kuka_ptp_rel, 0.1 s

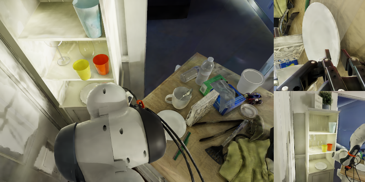R joints 0 39 3 -107 -59 104 59, 528 -172 97, -26 -83 -49, 13 47 -87, 25. Camera 135 -20 922, 58 -9 -81, -16 -99 0

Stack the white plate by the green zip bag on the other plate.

PTP_REL {A1 -0.07, A2 -0.07, A3 -0.05, A4 -0.05, A5 -0.06, A6 0.06, A7 -0.06}
GRIP(25.3)
